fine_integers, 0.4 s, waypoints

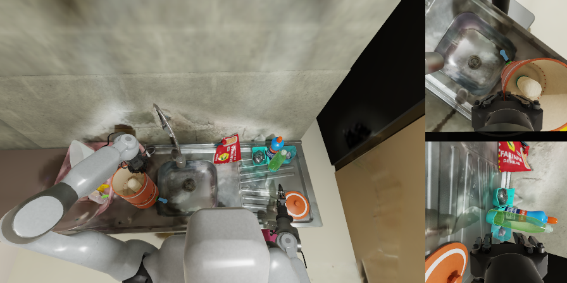R 331 -396 248, 91 -18 -38, 41 10 91, 49. L 399 306 382, -1 -1 -100, -61 80 0, 5. Camera 31 -9 1378, 47 -3 -88, -4 -100 1
33061,-39646,24771,14643,14343,7701,4948,39906,30558,38224,10028,-29695,45,452

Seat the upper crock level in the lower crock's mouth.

33060,-39649,24770,14637,14335,7685,5036,39870,30485,37110,9999,-29684,65,0
